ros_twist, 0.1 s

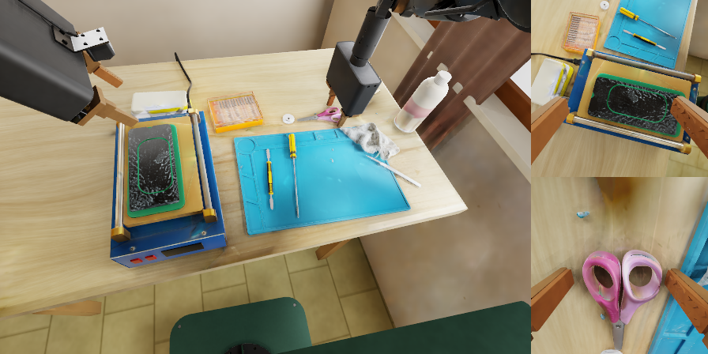R 625 -308 17, 0 0 -100, -100 -8 0, 66. L 472 119 238, 16 -48 -86, -95 -32 0, 72. Base. Head -11 60. Camera 191 -10 488, 48 -15 -86, -17 -98 8

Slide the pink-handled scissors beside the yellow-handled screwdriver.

right_twist: {linear: {x: 0.000, y: 0.000, z: 0.000}, angular: {x: 0.00, y: 0.00, z: 0.00}}
right_gripper: {position: 0.025}
left_twist: {linear: {x: 0.000, y: 0.000, z: 0.000}, angular: {x: 0.00, y: 0.00, z: 0.00}}
left_gripper: {position: 0.072}
cmd_vel: {linear: {x: 0.000, y: 0.000}, angular: {z: 0.00}}
head: {pan: 0.00, tilt: 0.00}
